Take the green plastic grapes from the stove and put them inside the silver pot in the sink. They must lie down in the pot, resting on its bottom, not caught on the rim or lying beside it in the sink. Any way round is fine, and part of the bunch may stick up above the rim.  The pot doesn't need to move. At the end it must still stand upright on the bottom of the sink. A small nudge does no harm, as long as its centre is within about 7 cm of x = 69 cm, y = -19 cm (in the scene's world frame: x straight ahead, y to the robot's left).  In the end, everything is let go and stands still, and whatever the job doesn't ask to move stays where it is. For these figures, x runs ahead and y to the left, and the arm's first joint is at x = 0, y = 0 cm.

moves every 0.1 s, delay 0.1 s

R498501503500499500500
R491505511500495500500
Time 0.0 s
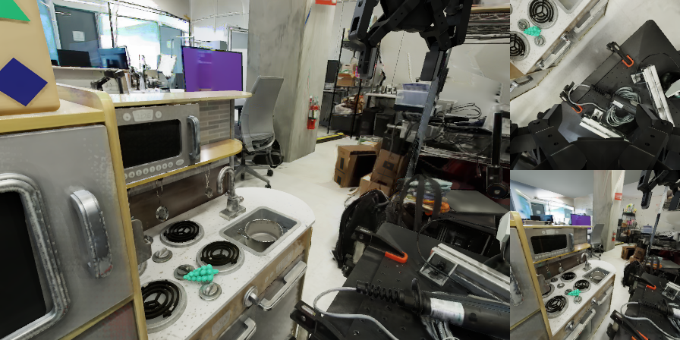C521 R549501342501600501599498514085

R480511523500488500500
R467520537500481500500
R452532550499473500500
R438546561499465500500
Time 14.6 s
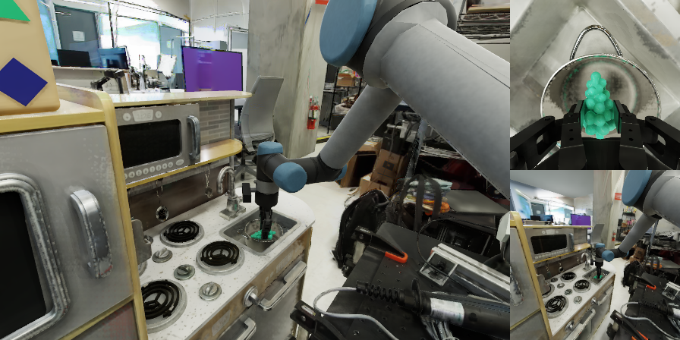C521 R515627433500600500491500600034

R500506501
R500505501
R500505501
R501505501
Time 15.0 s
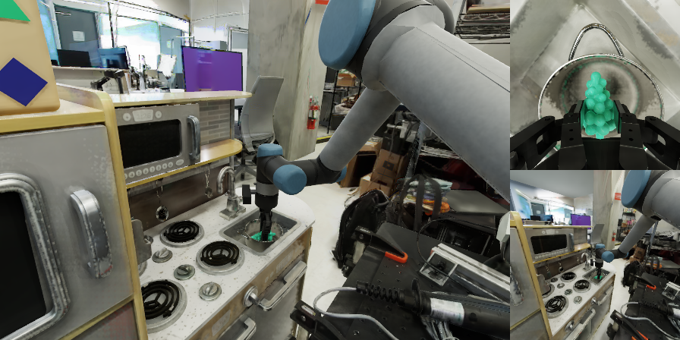C521 R515629433500600500491500600034

R501504501
R501504501
R500504501
R500504501
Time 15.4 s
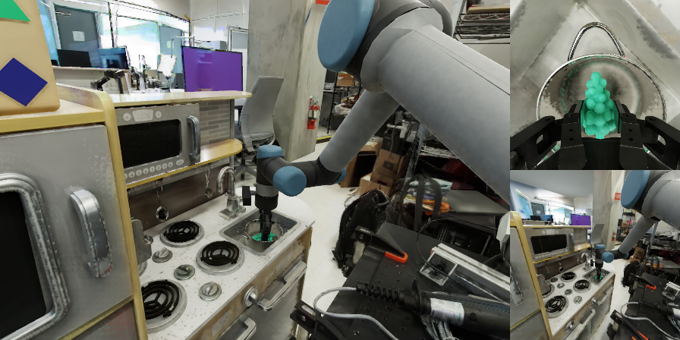C521 R515630433500600500491500600034

R500504501
R501504501
R501504501
R501504501
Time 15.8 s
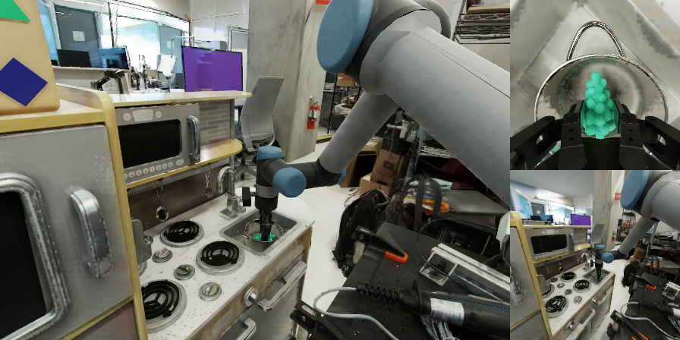C521 R515631433500600500491500600034

R500503501
hold
hold
hold
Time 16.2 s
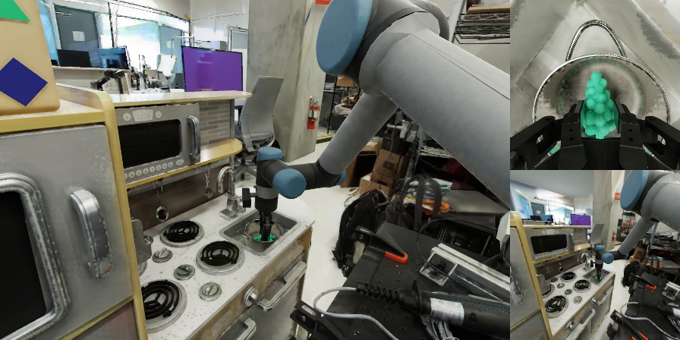C521 R515632433500600500491500600034

hold
R501500501500500500514
R501500500500500500514
R501500500500500500514
R501500500500500500514
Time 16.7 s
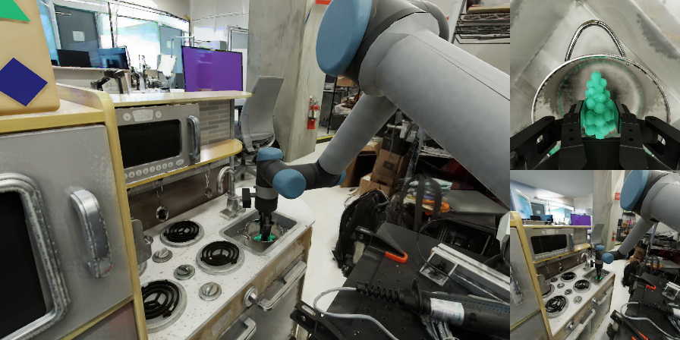C521 R515632433500600500491500600034

R501500500500500500514
hold
hold
hold
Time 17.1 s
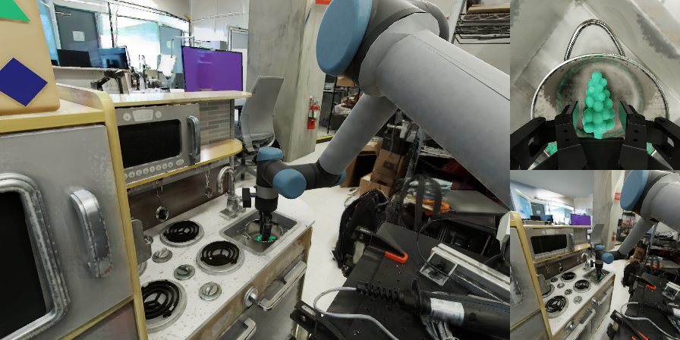C521 R515632433500600500491500600048

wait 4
R500493500
R500487500
R499481500
R499476501
R499473502
R499472502
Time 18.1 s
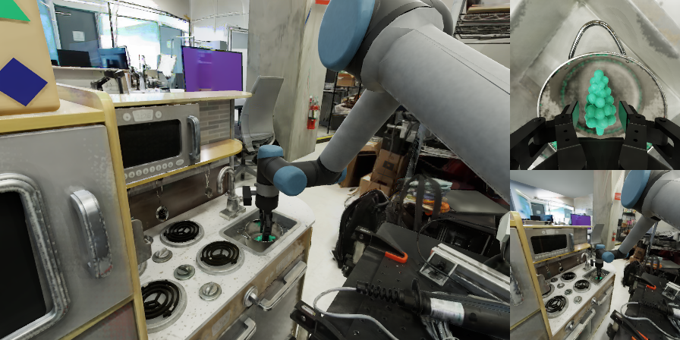C521 R515629433500600499491501600048

R499471502
R499474502
R499473502
R499473502
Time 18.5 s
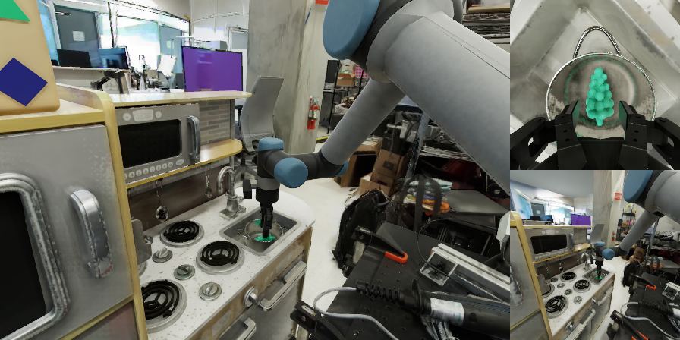C521 R515624433500600499491501600048

R499472502
R499471502
R499471501
R499471501
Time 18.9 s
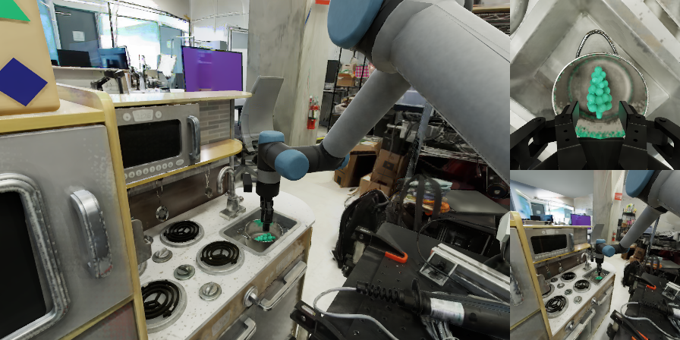C521 R515618433500600499491501600048

R499470501
R499473501
R499479502
R499485502
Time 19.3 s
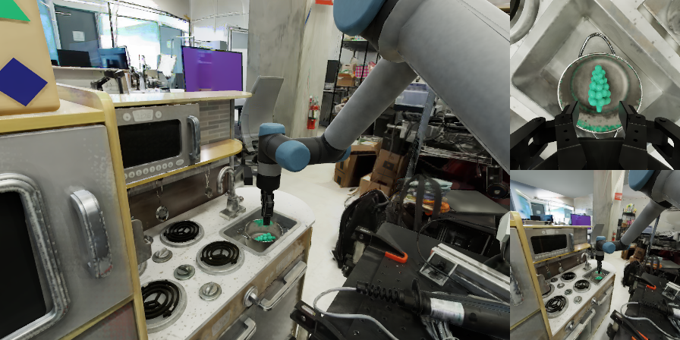C521 R515612433500600499491501600048

R499490502
R499493501
R499494501
R499495501
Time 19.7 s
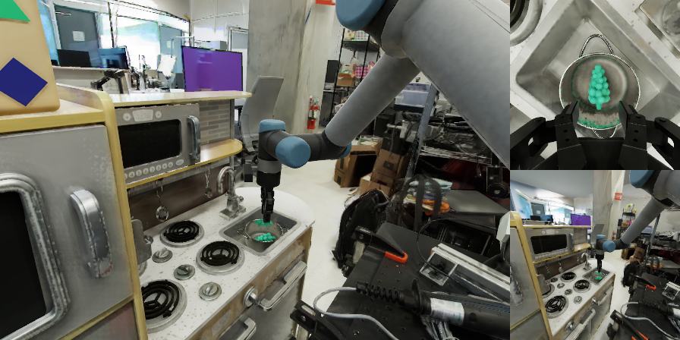C521 R515610433500600499491501600048

R499496501
R499498501
hold
hold
